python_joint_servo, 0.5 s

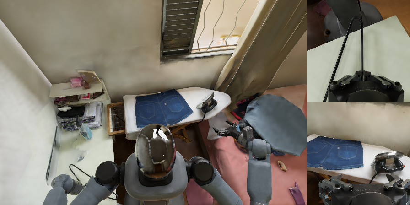R joints -128 50 109 122 51 -34 -51, 306 -450 486, 76 31 -57, 39 -92 2, 103. L joints 158 -51 -84 -123 23 -36 55, -23 402 214, -10 -31 -94, -95 31 -1, 7. Camera -152 16 1485, 55 -4 -83, -7 -100 0
right.servo_j([-2.234, 0.880, 1.900, 2.132, 0.884, -0.586, -0.885])
right.gripper.move(0.103)
left.servo_j([2.753, -0.890, -1.458, -2.142, 0.394, -0.620, 0.968])
left.gripper.move(0.007)

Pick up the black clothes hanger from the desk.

left.servo_j([2.723, -0.877, -1.664, -2.221, -0.081, -0.338, 1.225])
left.gripper.move(0.000)
